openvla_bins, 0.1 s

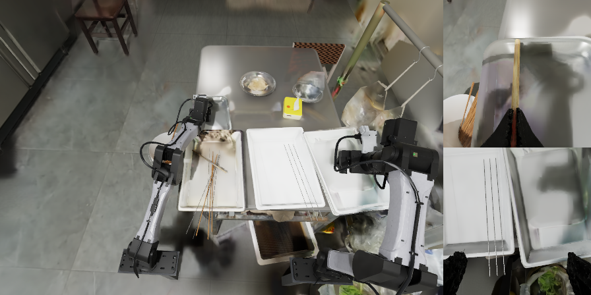R 416 52 739, 2 11 99, 100 4 -3, 94. L -105 -187 1196, -3 -39 92, 100 -1 3, 6. Camera 951, 0 -55 -84

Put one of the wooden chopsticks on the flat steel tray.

128 128 128 128 128 128 255 127 128 128 127 128 128 0
